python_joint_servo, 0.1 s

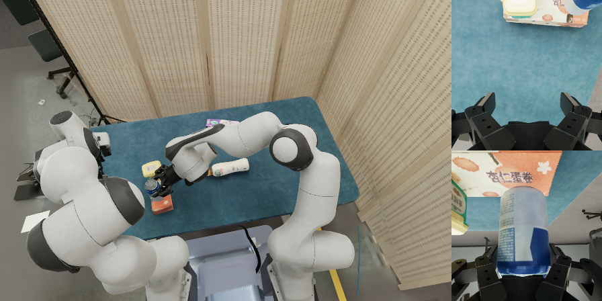R joints -10 43 65 -124 67 165 7, 345 299 154, -20 83 -53, -98 -22 3, 61. L joints 16 -9 14 -137 3 128 57, 410 491 238, -1 1 -100, -96 -27 0, 85. Camera -168 11 1176, 55 -3 -83, -9 -100 -2
right.servo_j([-0.181, 0.752, 1.133, -2.165, 1.168, 2.884, 0.128])
right.gripper.move(0.061)
left.servo_j([0.280, -0.154, 0.248, -2.384, 0.055, 2.233, 0.999])
left.gripper.move(0.085)

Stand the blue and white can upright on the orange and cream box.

right.servo_j([-0.208, 0.819, 1.181, -2.146, 1.210, 2.921, 0.039])
right.gripper.move(0.021)
